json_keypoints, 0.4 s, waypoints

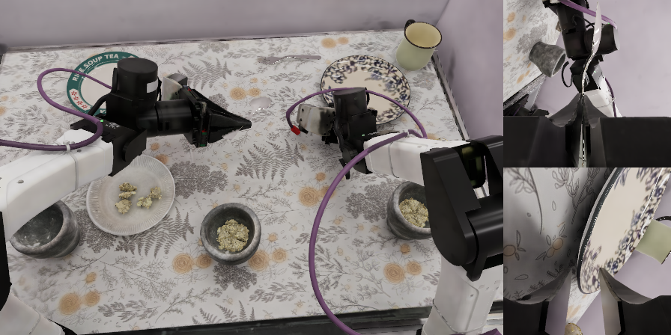R 501 -249 27, 75 -13 -64, 64 -10 77, 30. L 372 14 197, 37 -86 -35, 47 -15 87, 2. Camera -11 -11 746, 47 1 -88, 2 -100 0
{"right": {"points": [410.1, -234.2, 104.5, 484.9, -246.6, 8.2, 516.5, -251.8, 46.3]}, "left": {"points": [327.4, 116.6, 239.5, 377.2, 11.8, 206.9, 367.1, 15.2, 188.0]}}

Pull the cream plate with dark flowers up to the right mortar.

{"right": {"points": [412.3, -234.7, 101.2, 496.1, -246.4, 15.5, 509.0, -248.1, 30.7]}, "left": {"points": [327.6, 116.6, 239.7, 376.8, 12.0, 206.1, 367.5, 15.1, 188.7]}}
